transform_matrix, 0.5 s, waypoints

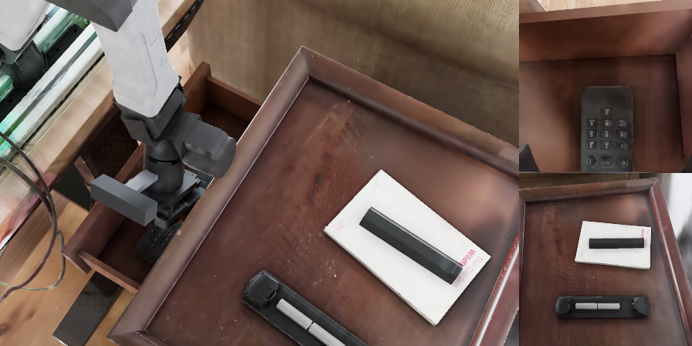R 260 -24 142, 14 -50 -86, -99 -4 -14, 42. Camera 540 -226 1025, -22 34 -92, 85 53 0
matrix: -0.039 -0.990 0.139 0.260 -0.867 -0.035 -0.497 -0.024 0.496 -0.140 -0.857 0.142; gripper: 0.042

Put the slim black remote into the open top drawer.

matrix: -0.045 -0.987 0.152 0.269 -0.869 -0.037 -0.493 -0.023 0.493 -0.154 -0.856 0.138; gripper: 0.032
